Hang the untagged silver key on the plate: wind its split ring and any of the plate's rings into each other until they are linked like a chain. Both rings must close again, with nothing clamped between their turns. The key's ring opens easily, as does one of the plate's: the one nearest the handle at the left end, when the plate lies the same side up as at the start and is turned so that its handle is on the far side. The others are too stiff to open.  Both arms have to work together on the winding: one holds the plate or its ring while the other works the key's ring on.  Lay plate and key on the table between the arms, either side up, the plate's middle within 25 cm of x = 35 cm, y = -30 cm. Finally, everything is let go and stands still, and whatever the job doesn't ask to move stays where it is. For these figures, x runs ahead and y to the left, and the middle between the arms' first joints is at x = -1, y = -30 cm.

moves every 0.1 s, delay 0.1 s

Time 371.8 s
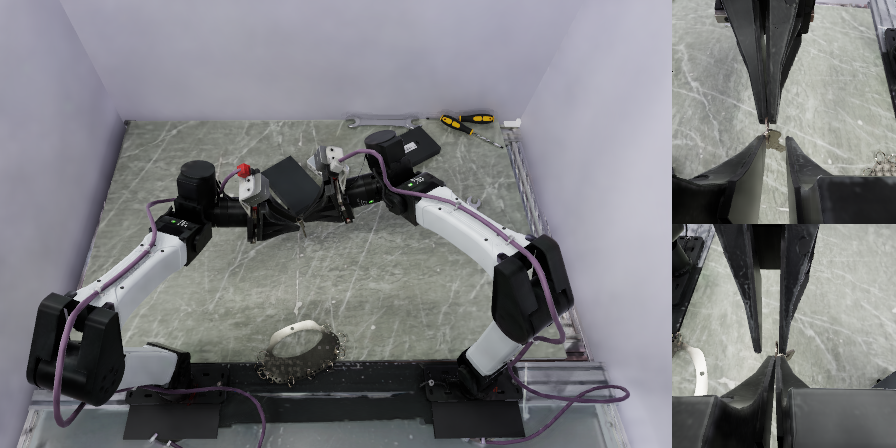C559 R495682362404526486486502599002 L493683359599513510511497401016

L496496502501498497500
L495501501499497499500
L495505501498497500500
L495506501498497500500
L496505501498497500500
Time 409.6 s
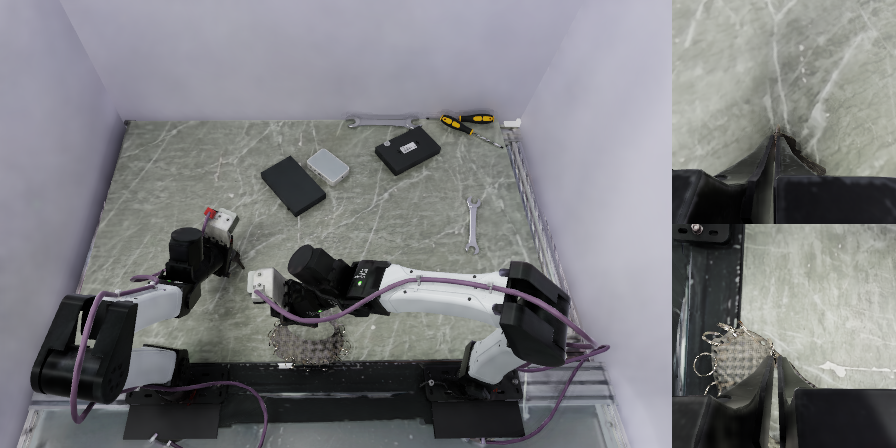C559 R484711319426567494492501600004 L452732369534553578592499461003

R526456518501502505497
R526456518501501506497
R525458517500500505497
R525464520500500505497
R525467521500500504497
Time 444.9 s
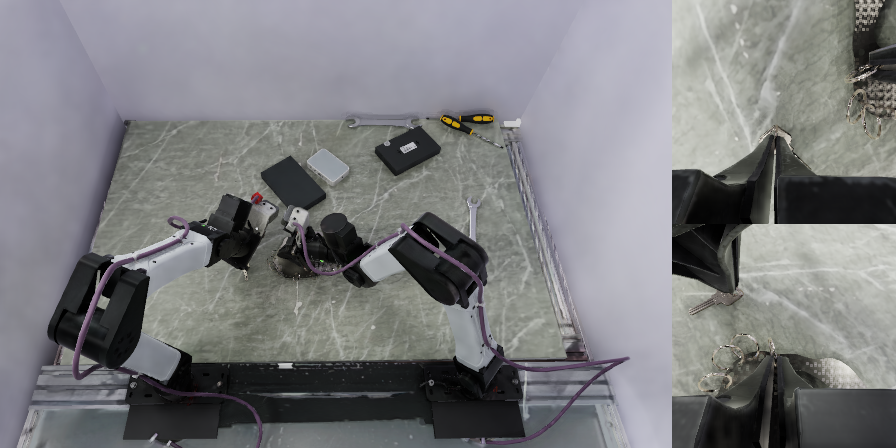C559 R478732368409532528529501596004 L461734364519588544586506450003

L497504495497499499497
L496504496497499499497
L495504497497499499497
L496504496
L497504496
L497504496
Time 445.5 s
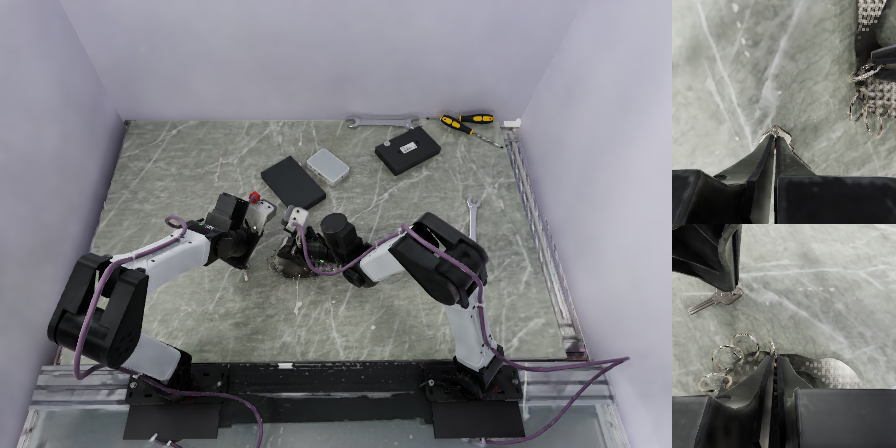C559 R478732368409532528529501596004 L460734364521588543587504450003

L498504496
L498504496
L498504496
L498504496
L498504496
L498504496
L498504496
L498504496
L498504496
L498504496
L498505496
L499506496
L499507495
L500508495
L500509495
L501510494
L500510495
L499510496
L497510497
L496510497
L495510497
L494510498
L493510498
L494510498
L494510498
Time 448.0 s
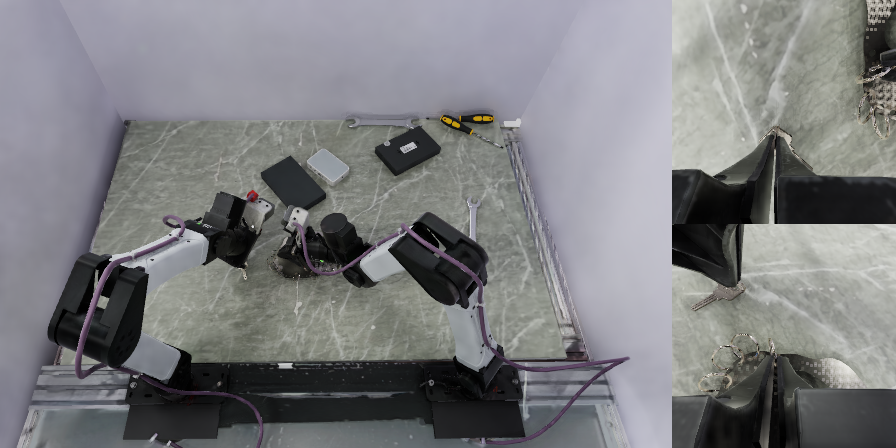C559 R478732368409532528529501596004 L459734365521588543587504451003

L494510497
L495510497
L496510496
L497510495
L497510495
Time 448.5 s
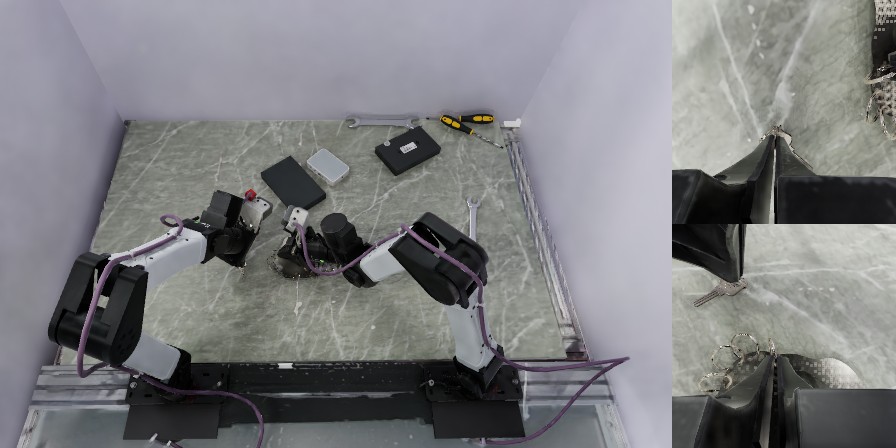C559 R478732368409532528529501596004 L458734366521588543587503450003

L497510495
L497510495
L497510495
L497510495
L497510495
L497510495
L497510495
L497510495
L497510495
R495501499500503501497 L497510496
R491501497499507502497 L497510496498499502497
R488501497498510503497 L496510496498499502497
R485502496497512504497 L496510496499499503497
R486504498497513505497 L495510496499499503497
R487507501496514505497 L495510496499499504497
R488511502496515504497 L495510497500499505497
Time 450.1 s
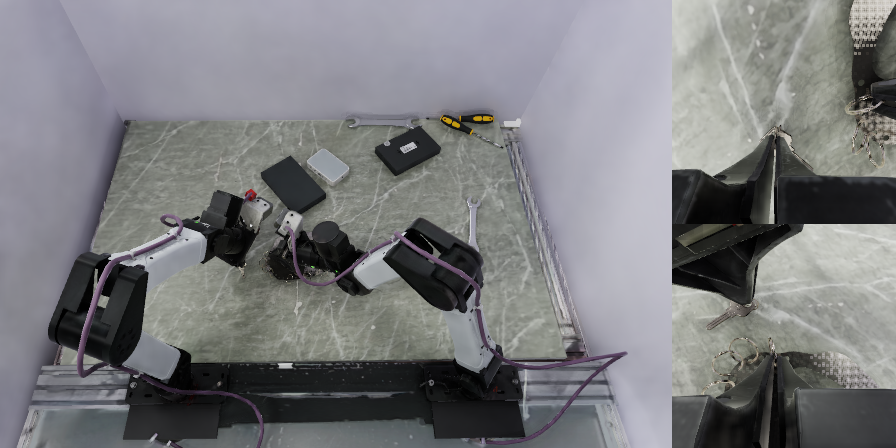C559 R473729366411528535537502593004 L458734366521588543586504450003

R487512502495515504497 L494510497500499505497
R486509502496515505497 L494510497500499505497
R484506503497515506497 L494510496499499504497
R484504505497515506497 L496510496499499504497
R485503506498514506497 L496510496499499503497
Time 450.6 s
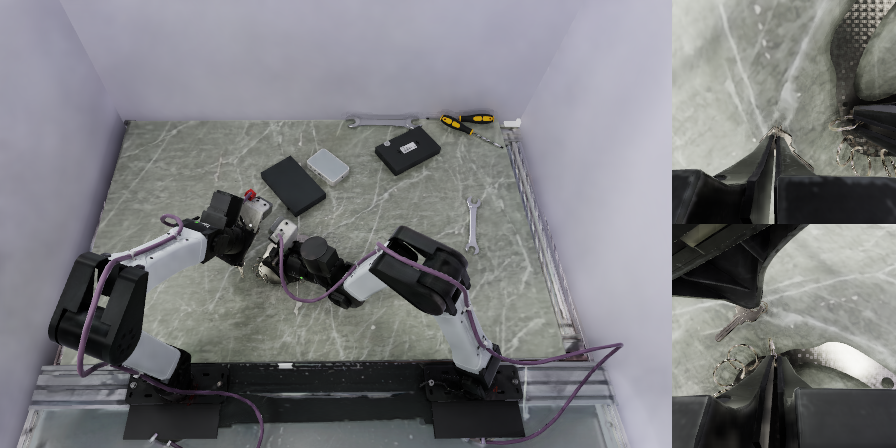C559 R469733364415527545549507587004 L457734366520588544587505451003

R488503506498513506497 L497510495499499503497
R489504505498512505497 L496510496499499503497
R490505504498511505497 L497510495499499503497
R489505504498511505497 L496510495499499503497
R491506503498509504497 L497510495499499503497
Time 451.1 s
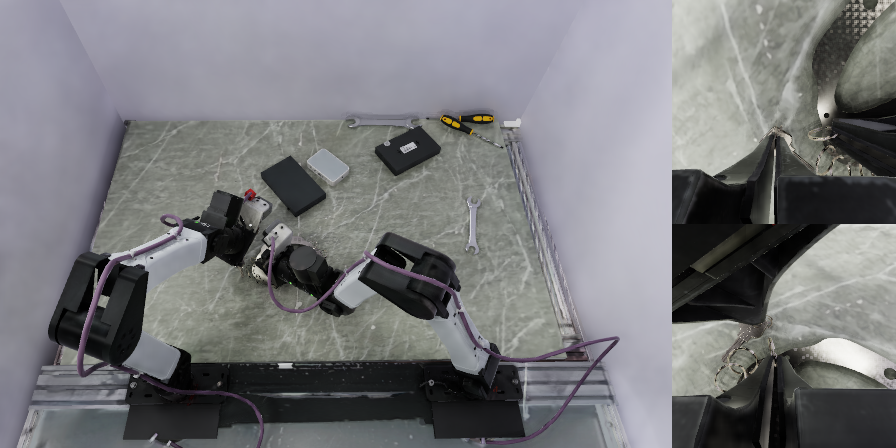C559 R465733364420524554558510581004 L457734366519588544587506451003

R494507504498507503497 L496510495499499503497
R496507503498505502497 L497510495
R497508503498504501497 L497510495
R497508503498503501497 L497510495
R497508502498503501497 L497510495
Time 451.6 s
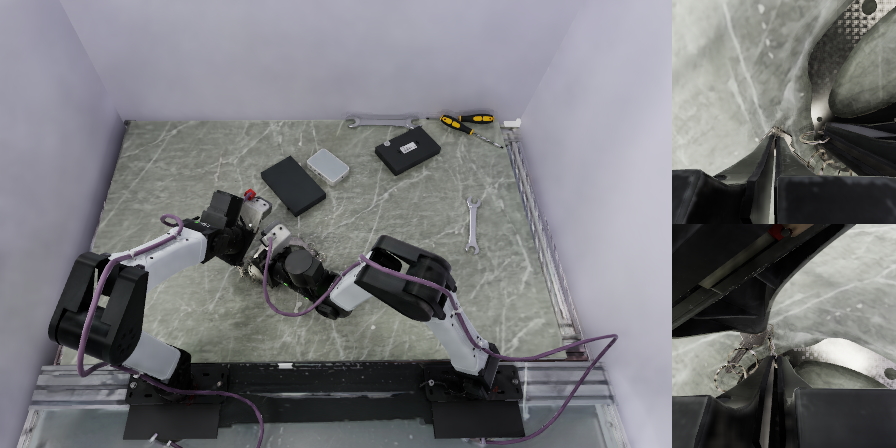C559 R464732364422523558561512578004 L457734366519588544587506451003

R497508501 L497510495
R498507499 L497510495
R499505498 L497510495
R500504497 L497510495
R501504498 L498510495
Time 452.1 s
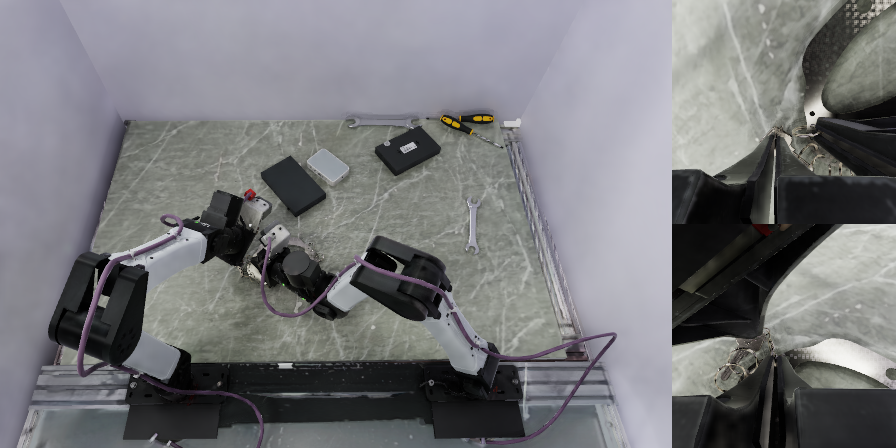C559 R463734365423522560563513576004 L457734366519588544587506451003

R501503498 L497510495
R501503498 L497510495
R501503499 L497510495
R501503499 L498510495
R502503499 L498510495
R502503500 L498510495
R502503500 L497510495
R502503500 L497510495
R502503500 L497510495
R500503500 L498510495
R499504501 L497510495
R498504501 L497510495
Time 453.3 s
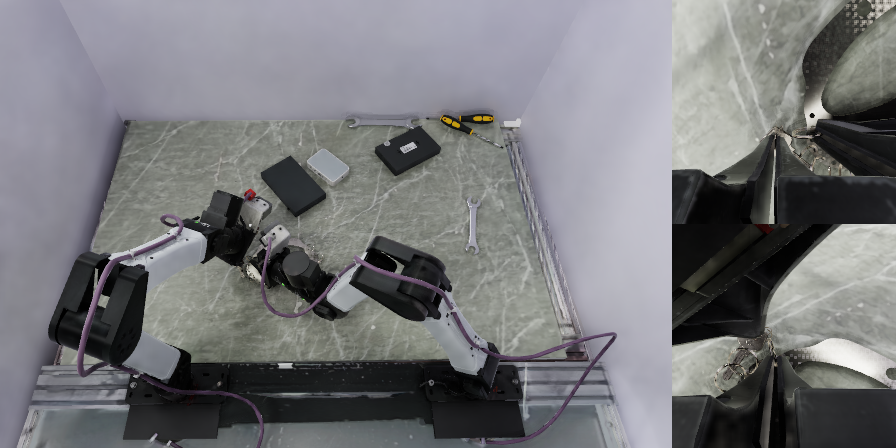C559 R463734365423522560563514576004 L457734366519588544587506451003

R496503502 L497510495
R495502503 L498510495
R494501503 L498510495
R495501503 L497510495
R496500502 L497510495
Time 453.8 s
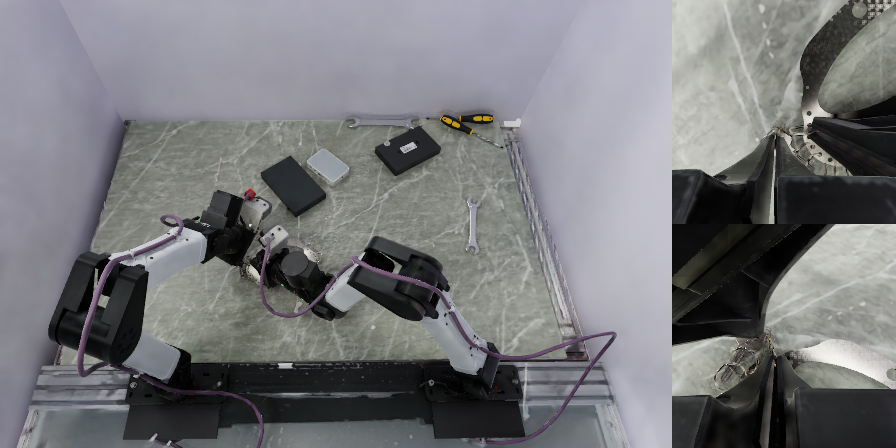C559 R462735365423522560563514576004 L457734366519588544587506451003

R497500502 L497510495
R498501502 L498510495
R498501501 L498510495
R498500501 L498510495
R498500501 L497510495
L497510495
L497510495
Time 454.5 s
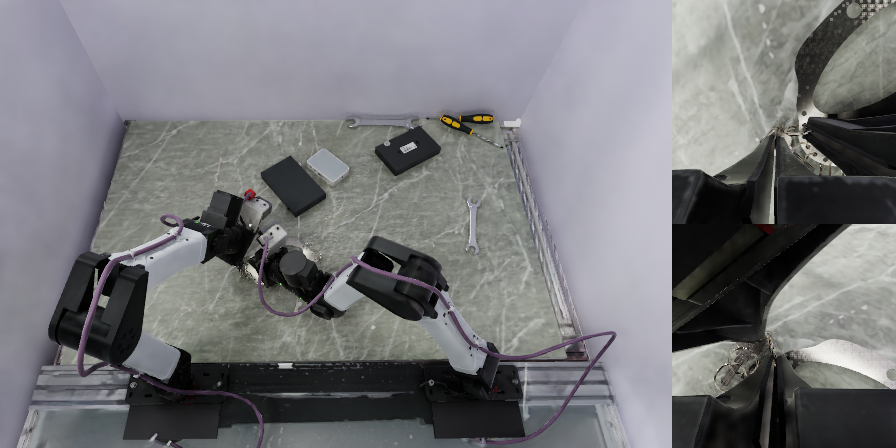C559 R462735366423522560563514576004 L457734366519588544587506451003

L498510495
L498510495
L498510495
L497510495
R499500500 L497510495
R498499499 L497510495
R498499500 L498510495
L498510495
L498510495
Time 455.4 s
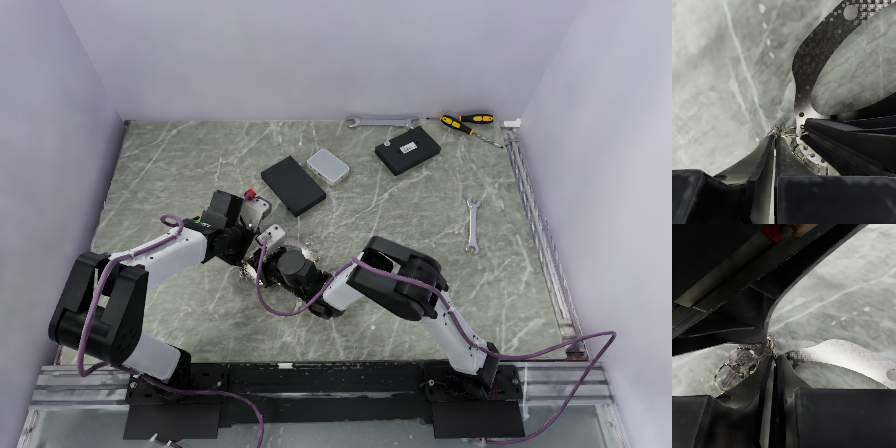C559 R461735366423523560563514576004 L457734366518588544587506451003

L498510495
L498510495
L498510495
L497510495
L498510495
L498510495
L498510495
L498510495
L498510495
L498510495
R499498500 L498510495
R498498501 L498510495
R498498501 L498510495
R498498501 L498510495
R499498500 L498510495
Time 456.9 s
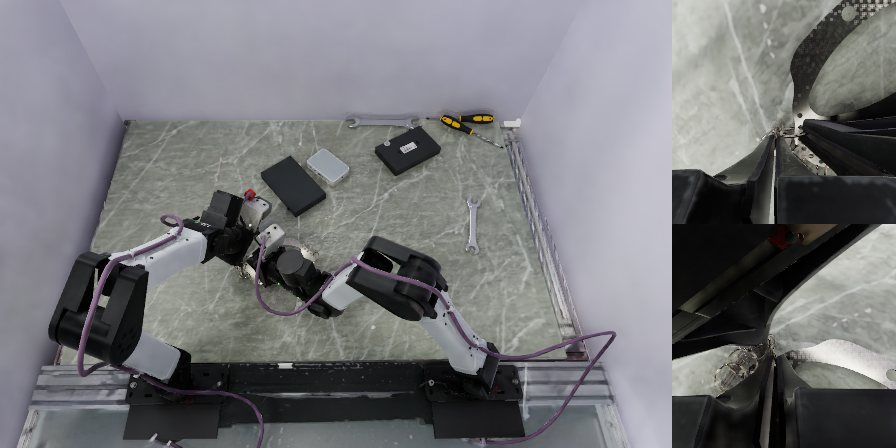C559 R461735366423523560563514576004 L457734366518588544587507451003

L498510495
L498510495
L498510495
L498510495
L498510495
L498510495
L498510495
L498510495
L498510495
L498510495
R498498501 L498510495
R497498502 L498510495
R497498501 L498510495
R498498501 L499510495
R499498501 L499510494
R499498501 L499510494
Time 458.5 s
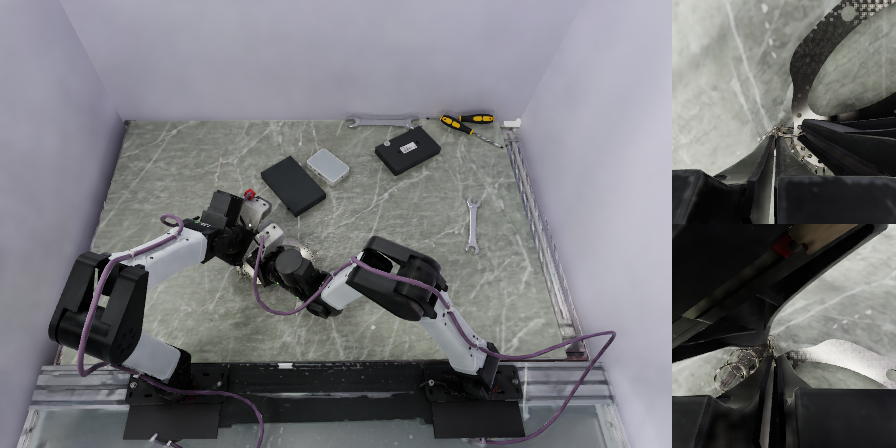C559 R460735366424524560564514576004 L457734366518588545587507451003

R499498501 L499510494
R499498501 L499510494
R499498501 L499510494
R499498501 L499510494
L499510494
R499498500 L499510494
L499510494
L499510494
L499510494
R498498501 L499510494
R498498501 L499510494
R498498501 L499510494
R499498500 L500510494
L500510494
L500510494
L500510494
L500510494
L500510494
L500510494
L500510494
L500510494
L500510494
L500510494
R500499501 L500510494
R500500502 L500510494
R500500503 L500510494
R500500503 L500510494
R501500504501500501497 L500510494
R501501505 L500510494
R501501504 L500510494
R500501503 L500510494
R500501503 L500510494
R500501503 L500510494
R501501503 L500510494
L501510494
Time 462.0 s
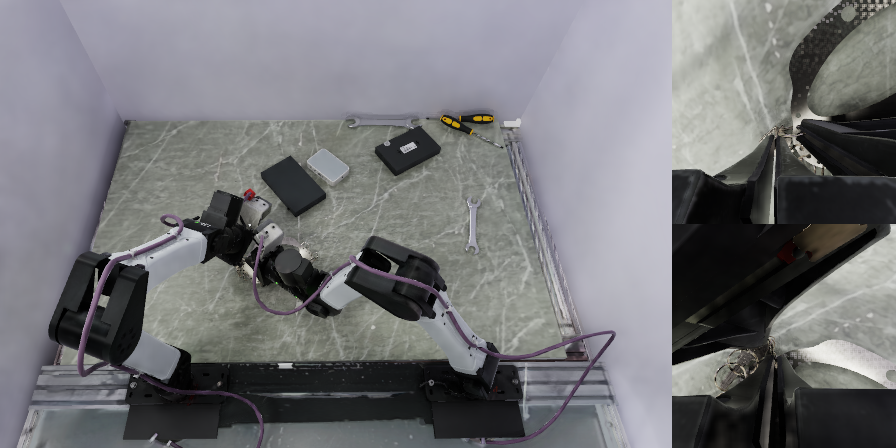C559 R460735366423523560564514576004 L456734367517588545587508452003

L501510494
L501510494
L501510493
L502510493
L502510493
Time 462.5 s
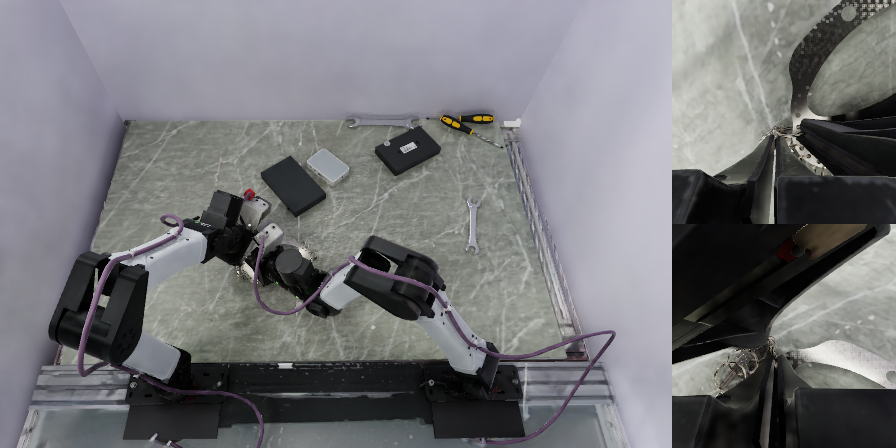C559 R459735366423522560563514577004 L456734367516588545587509452003

L502510493
L502510493
R501501502 L502510493
R502501503 L502509494
R502501503 L502510493
R502502504 L502510493
R502502504 L502510493
R503502504 L502510493
R503502504 L502510493
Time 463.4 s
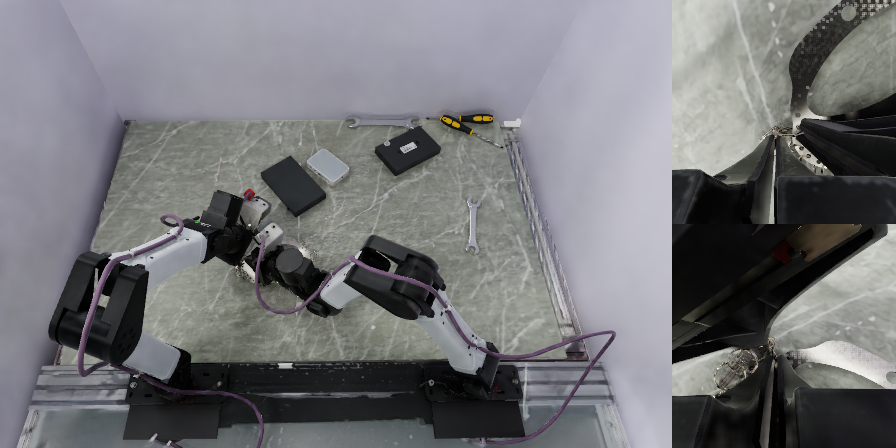C559 R459735366422522559562514577004 L456734367516588545587509452003

R503502504 L502510493
R503502504 L502510493
R503502504 L502510493
R503502504 L502509493
R503502503 L502510493
R503502503 L502510493
R502502502 L502510493
R502501502 L502510493
R502502502 L502510493
R502502502 L502509493
R502502502 L502510493
R502502502 L502510493
R502501502 L502510493
R502502502 L502510493
R502501502 L503509493
R502502501 L502510493
R502502502 L502510493
R502502503 L502510493
R502503504 L503510493
R502503504 L503510492
R502503504 L503510492497501499497
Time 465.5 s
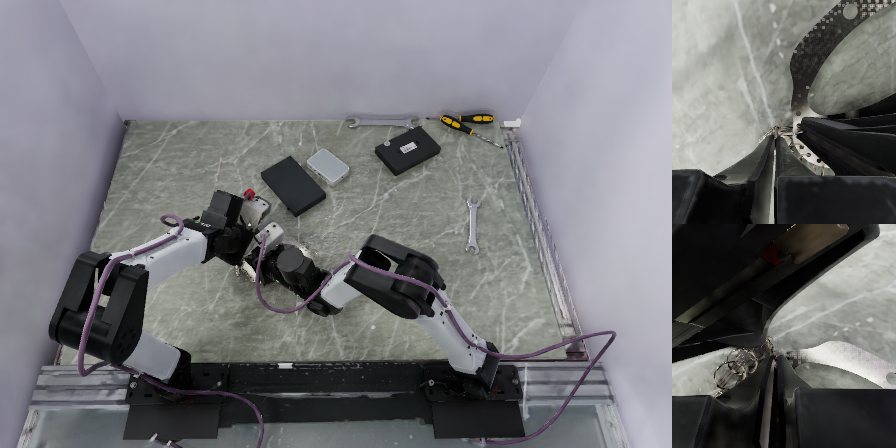C559 R459735367422521559562514577004 L456734367516588546587509452003

R502503503 L502510492497501499497
R502503503 L502510492497501499497
R502503503 L502510492497501500497
R502503502 L503510491497501499497
R502503502 L503510491497501499497
R502503501 L502510490496500499497
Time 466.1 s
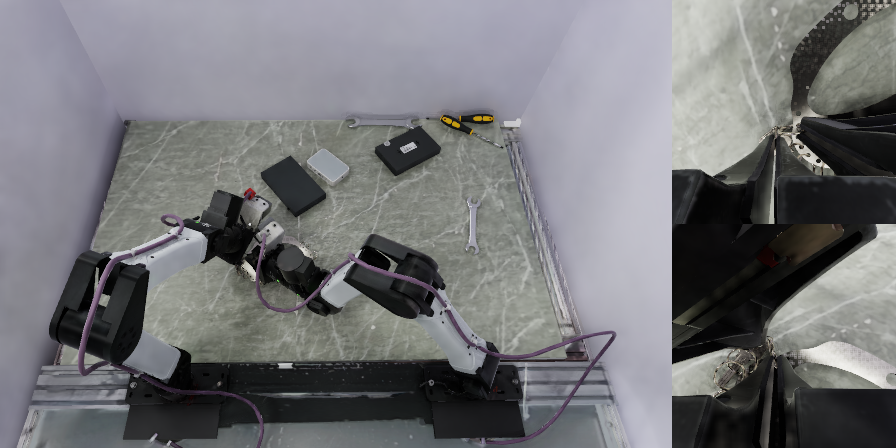C559 R459735368422521559562514577004 L456734368516587546587510452003

R502503501 L502510490496500499497
R502503501 L503510490496501499497
R501502501 L503510490496501499497
R501502501 L503510490496501499497
R501502500 L503510490496501499497
R501502500 L503510489496501499497
R501502500 L503510489496501499497
R501502500 L503510489496501499497
R501502500 L503509489499501498497
R501502500 L502508490501501496497
R501502500 L502507490504501495497
R501502499 L502506490505502494497
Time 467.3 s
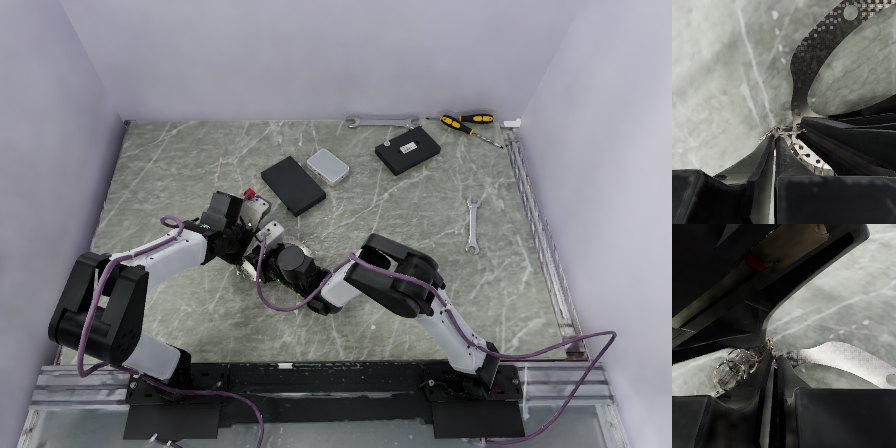C559 R460735368422521559562514577004 L456734368516586548587510452003

R501502499 L502505491505502493497
R501502499 L502504492505503493497
R501502500 L502503493505503492497
R501502499 L502501494506502493497
R501502500 L502500495506502493497
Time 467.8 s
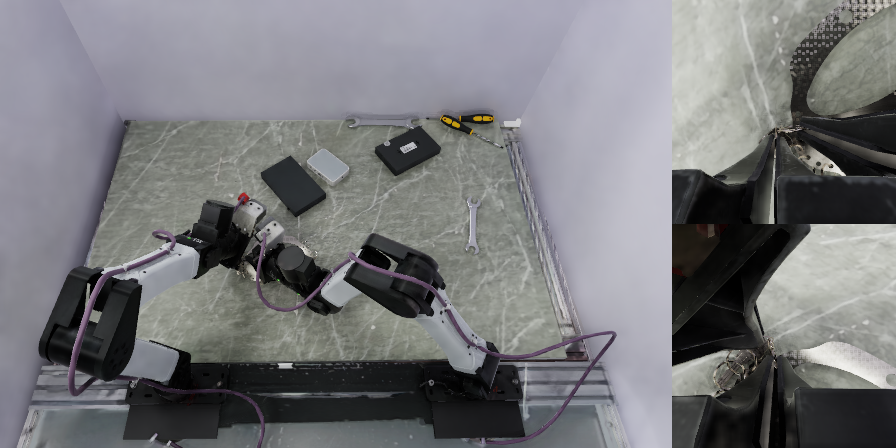C559 R460735368422521559562514577004 L456734368522580555587509451003

R501502500 L502498497507502493497
R501502500 L502497498508502493497
R501502500 L501495499509502493497
R501502500 L501495499507502494497
R501502500 L501496500505501496497
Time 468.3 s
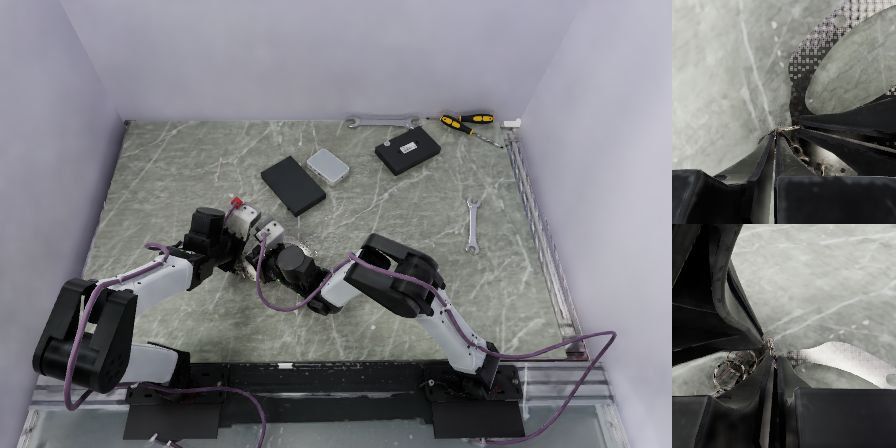C559 R460735368422521559562514577004 L455734367529574561587507450003

R501502500 L502496500503501497497
R501502500 L502496499503500498497
R501502500 L502496499502500498497
R501502500 L501496499502500498497
R501502500 L501496499
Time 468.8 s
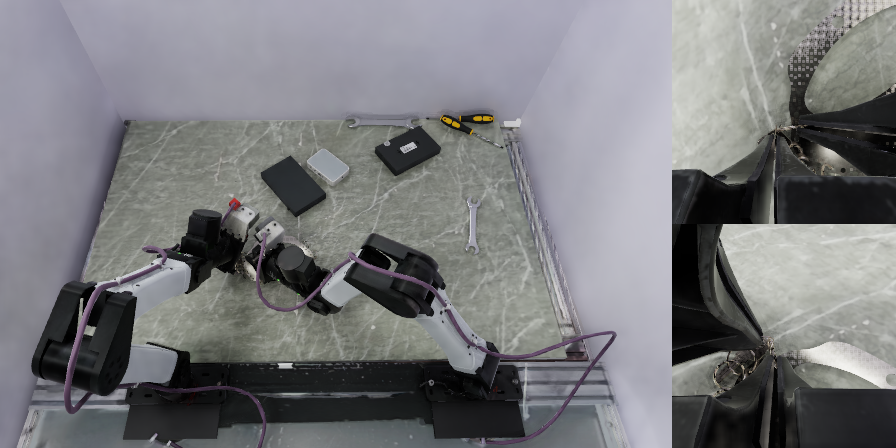C559 R460735368422521559562514577004 L455734367531572562586506450003

R501502500 L502496500
R501502500 L502496500
R502502501 L502496501
R502502501 L502497501
R502502501 L502497501
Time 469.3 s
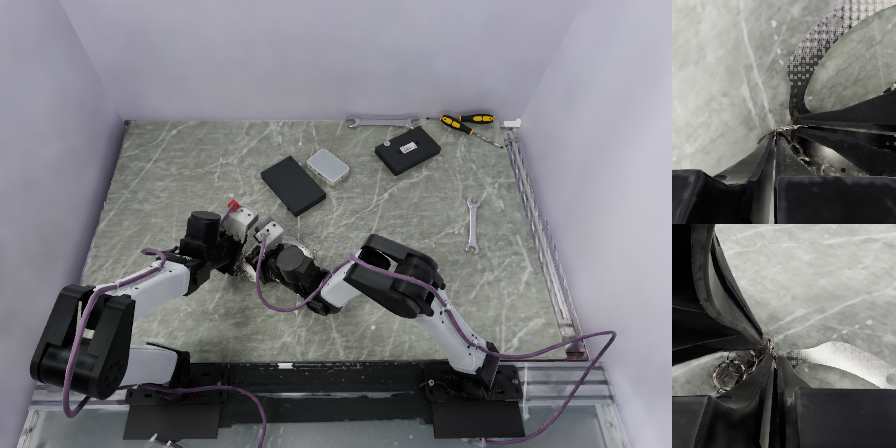C559 R459735367422521558562514577004 L455734367531572563587506450003

R502502501 L502497501
R502502502498502500497 L502497501503502497497
R502502502496503500497 L502497501504503496497
R502502502493505501497 L502497502507505494497
R503502503491507502497 L503497503508506492497
R505502504489509502497 L504496504510508491497
R505501504487510503497 L505496504511510490497
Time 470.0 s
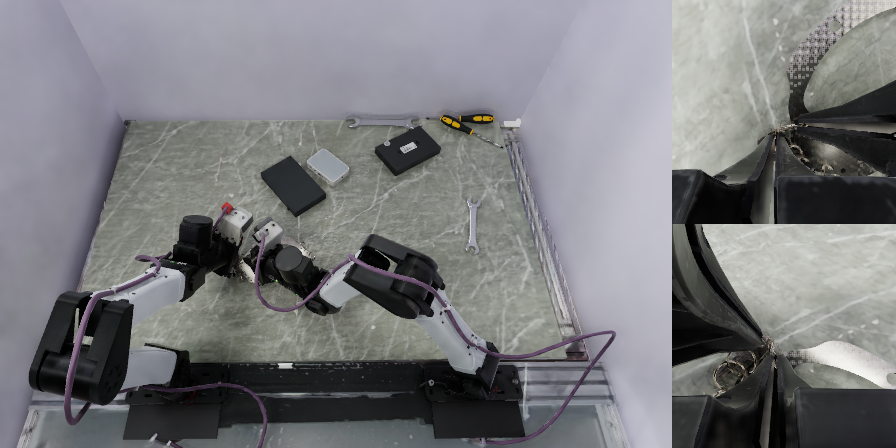C559 R458735367422522558562517577004 L454734366535567565586503450003

R506501504486512503497 L505496504512511490497
R507502504485513503497 L506496504513512490497
R507502504484513504497 L506496504513513489497
R508503504483513504497 L507496505514513489497
R508503503483513504497 L507495505514514488497
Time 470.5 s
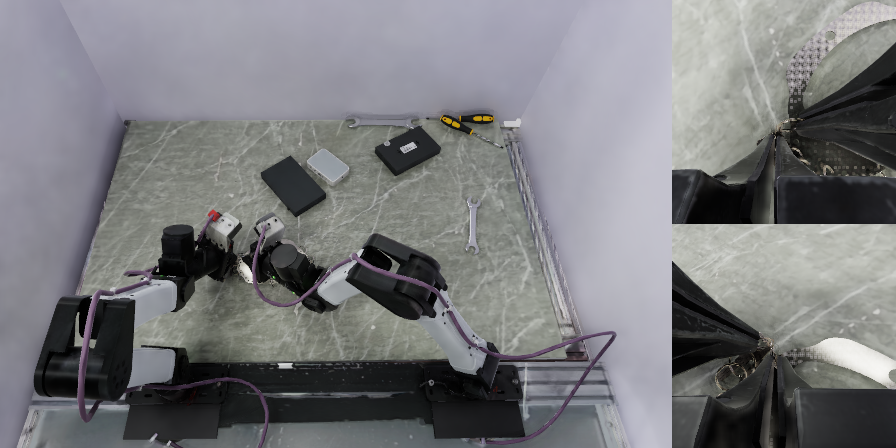C559 R458735367425526560566527570004 L453734366547556568583499444003

R507504502483512503497 L507495504514514488497
R507504501483511504497 L507495503513513488497
R506504501483511504497 L507495503513513489497
R506504500484510504497 L506495503513512489497
R505503499484509504497 L506495502512512490497
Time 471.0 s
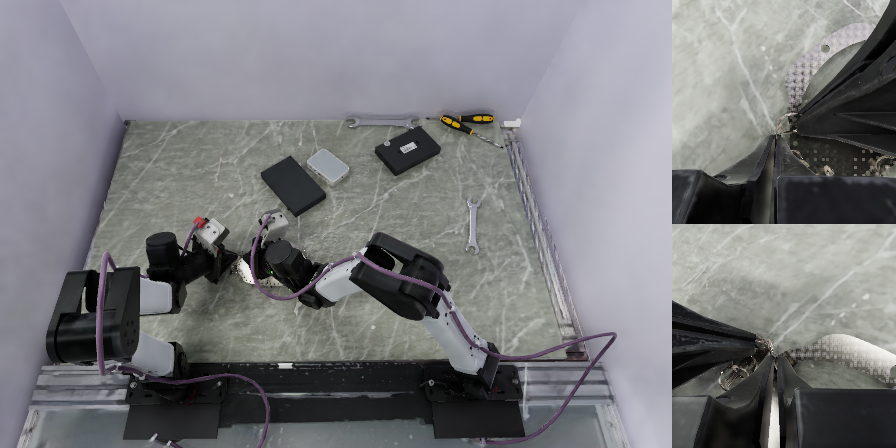C559 R459735368431533564572540556004 L453734367563539568575493434003

R505503498485507504497 L506494502511511491497
R504503497486505504497 L505494501510510492497
R504503497489504503497 L505494501508508494497
R503503497491503503497 L505494500506506496497
R503503497493502502497 L505494500505504497497
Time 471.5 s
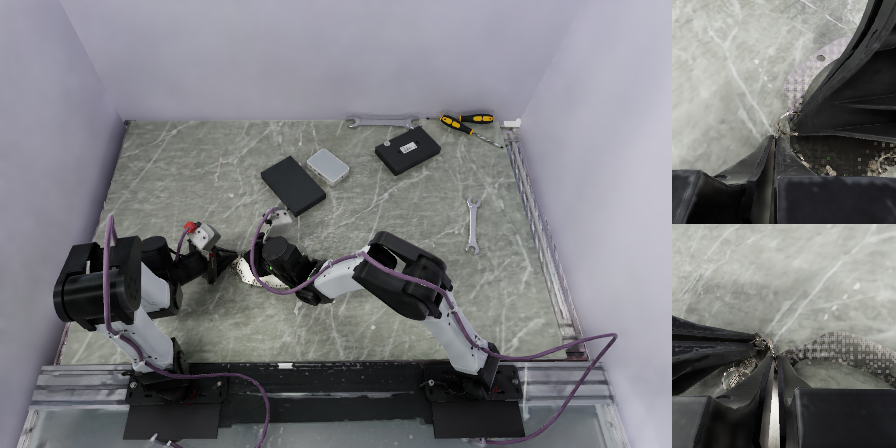C559 R459735369434537565574547548004 L453734367571527565569492428003

R503502497494501502497 L505495500504504498497
R503502497494501502497 L505494501504504498497
R503502497495501502497 L505494501504504498497
R503502497495501501497 L505494501503503498497
R502502497497500501497 L504494501503503498497
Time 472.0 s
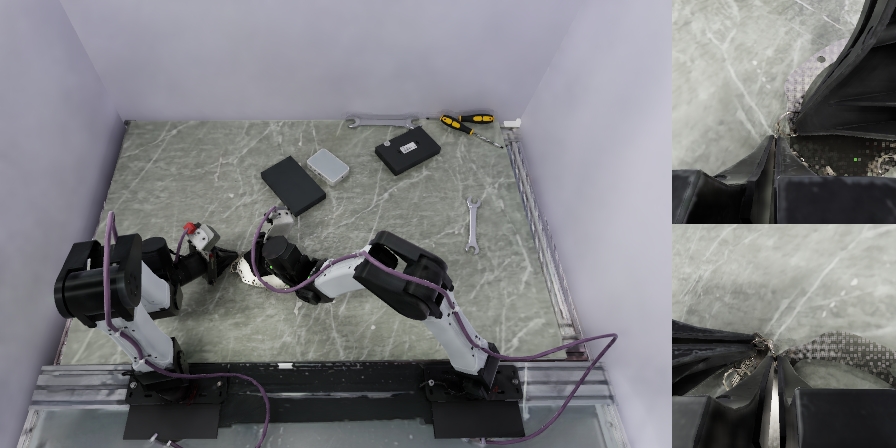C559 R460735369435539565574550544004 L453734367572526564568492427003

R502503497 L503494501503502499497
R501503497 L503495501503502499497
R501503497 L502495501503502500497
R501504497 L502495501503502500497
R500503498 L501495501503501500497
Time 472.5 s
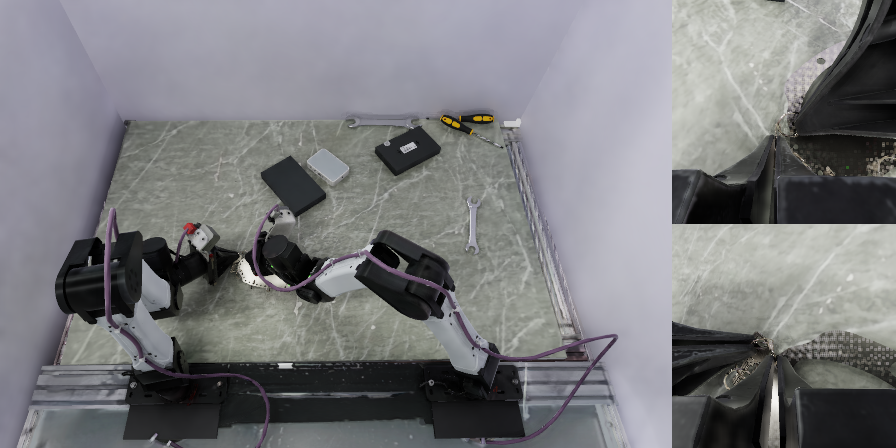C559 R460735369435540565574552542004 L454734367573525564567491426003

R500503498 L501495502
R500503498 L501496502
R500504498 L501496502
R500504498 L500497502
R500504498 L499497502
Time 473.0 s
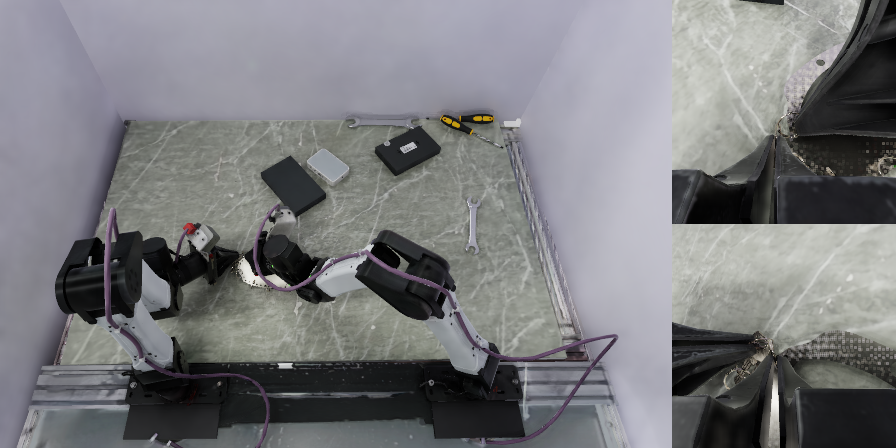C559 R460735369435540565574552542004 L454733367573524564567492426003

R500505497 L500498501
R500505497 L500498501
R500505497
R500505497501498498497
R500506497501498498497
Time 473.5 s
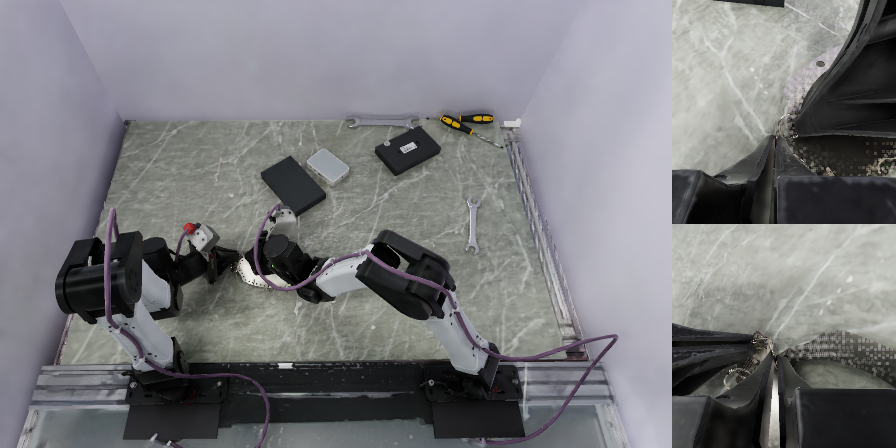C559 R460735369435540565574553542004 L454733367573524564567493426003

R500505497499498499497 L500498501501501500497
R500505497497498500497 L500498501502502499497
R500504497495498501497 L500497501502502499497
R500504497493498502497 L501496501503503498497
R500504497492498503497 L501496501503503498497
R499504497491498504497 L501497501503504497497
R499504497491498504497 L500497501502504497497
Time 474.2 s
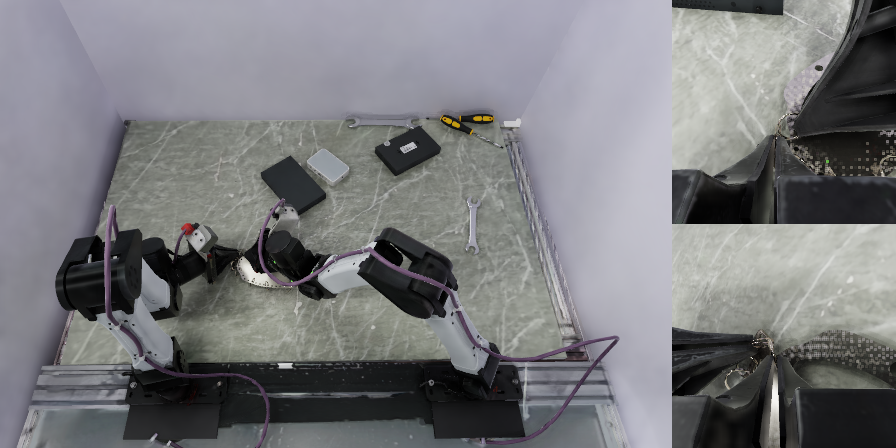C559 R460734369433540563571559538004 L454732368575520563565494425003

R499504496491498504497 L500497501502504497497
R499504496491498504497 L501496501502503497497
R499505496491498503497 L501497502502503498497
R499506496494498501497 L501498502
R499506496496498500497
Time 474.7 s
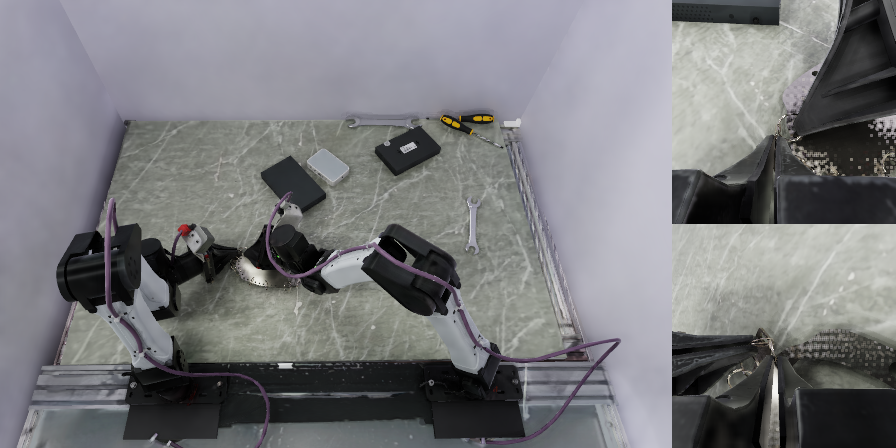C559 R460733369430542558567567532004 L454730368577516562563496422003

R499507496498498499497
R499507496499498498497
R499507496
R499507496499498498497
R499508495499498497497
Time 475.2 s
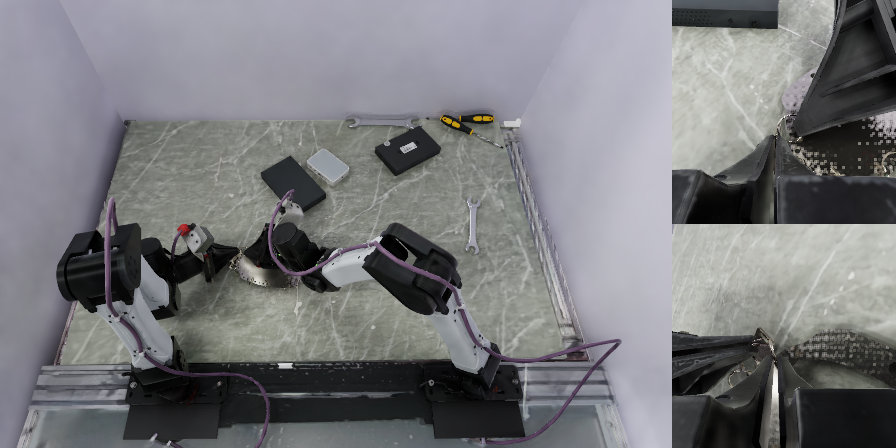C559 R460733370429542557566569531004 L454730368578515561562496422003

R498508495500498497497 L500502500
R498509494500497497497 L500502500
R498508495500497497497 L499502500
R498508494500497497497 L499502500
R498509494500497497497 L499502500
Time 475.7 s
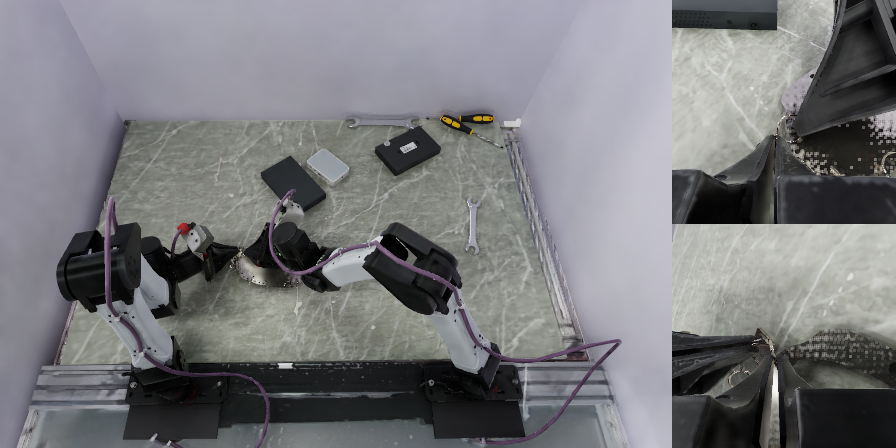C559 R461733370429542557565569530004 L454730368578515560561496421003

R498508494500497497497 L499502500
R498508494500497497497 L499502500
R498509495500498497497
R499509496500498497497
R499509497500498498497
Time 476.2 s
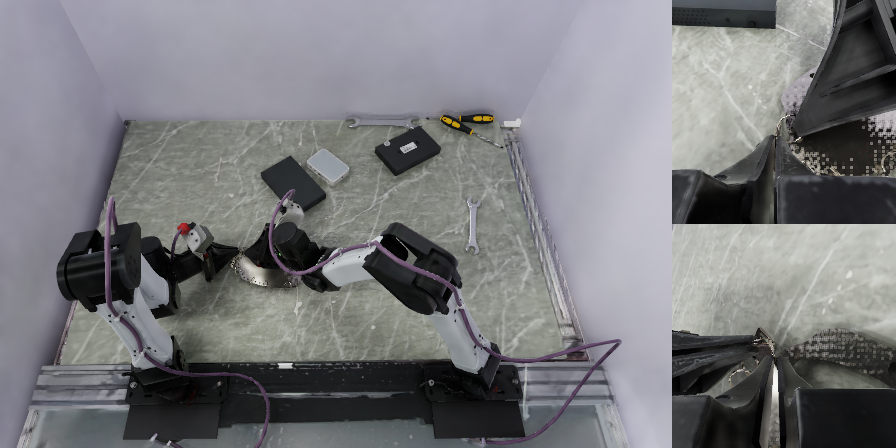C559 R461733370429542557566569530004 L454730368579515560561495421003

R500510498501498498497
R500510498501498498497
R499510497501498498496
R500510497500498497497
R500511497500498497497
R500510498500498498497
R500509498
R500509498
R500509498
R500509498
R500510498
R500509498
R500509498
R500509498
R500509498
R500509498 L500500501
R500509498 L499501501
R500509498 L499502501
R500509498 L500502501
R500508498 L499501501501499500514
R500506499 L499500502501499500506
R500505499 L499499502501499500507
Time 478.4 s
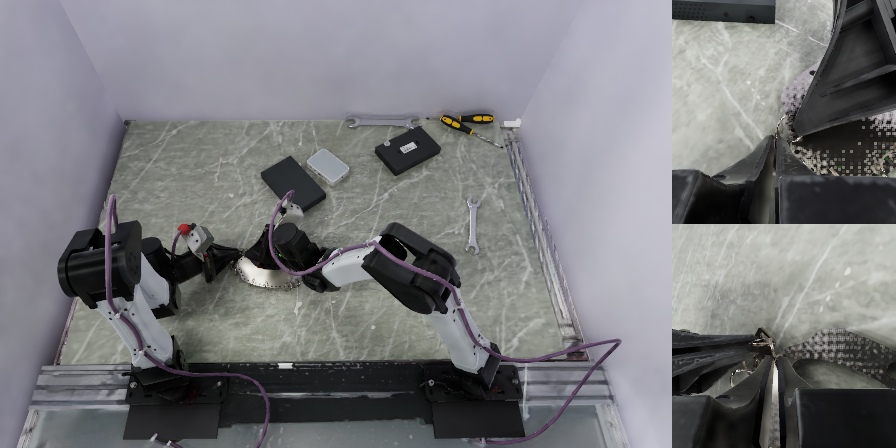C559 R461735369430544556566568530004 L454731368579515560561494421008

R497498497 L498503502
R496499496 L495504499497498500500
R497499496 L493504496496498500500
R497499496 L493504496496498500500
R497499496503499497496 L496503497493498505500
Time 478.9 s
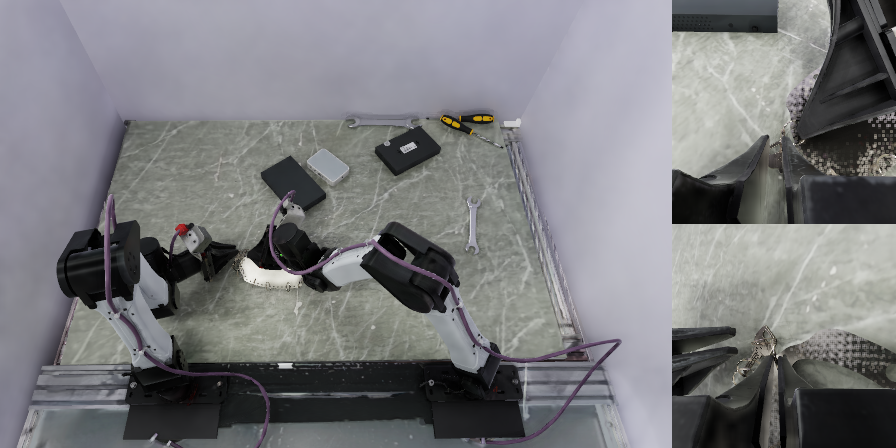C559 R462736370430545556567568530004 L453729368579513560561496421010

R497498496506499494496 L500503498490499510500
R497498497508499491496 L501503499487499514500
R498497499509500489496 L500508502484498517500
R498497499509500487496 L501519497478497518500
R499497498509500486496 L501527493474496519500
